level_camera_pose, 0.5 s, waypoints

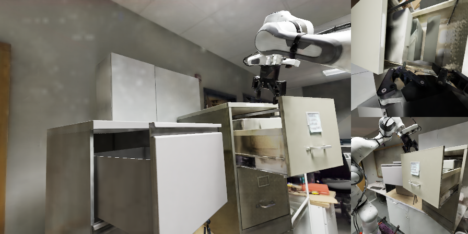R 418 -125 766, 7 85 52, 40 46 -79, 82. Camera 620, 1 -10 100, 100 5 0
R605469441507585552540546421082

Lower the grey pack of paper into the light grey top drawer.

R621481450523591535540523412082
